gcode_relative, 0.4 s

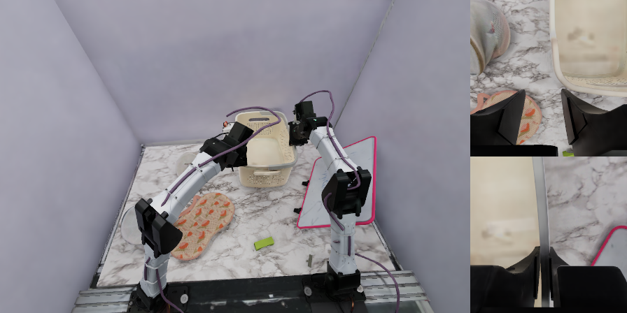R 551 -263 175, 63 -1 -78, -8 -100 -6, 12. L 420 17 232, 71 -3 -71, 1 -100 5, 51. Camera -66 15 822, 65 -1 -76, -5 -100 -3

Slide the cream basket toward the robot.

T1 G91 G1 X-52.2 Y6.6 Z1.8 A-0.1 B-0.6 C1.3 S0.0
T2 G91 G1 X0.0 Y0.0 Z0.0 A0.0 B0.0 C0.0 S50.3
